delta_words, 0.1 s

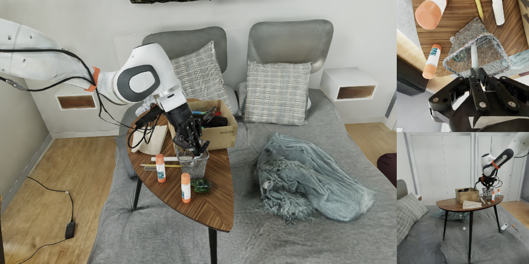R -2 539 657, 41 88 -22, 48 0 88, 15. Camera 652, 0 58 82, 100 0 0

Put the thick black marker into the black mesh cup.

R left 10 down 12 away 2 tipaway 1 tipright 1 close 12
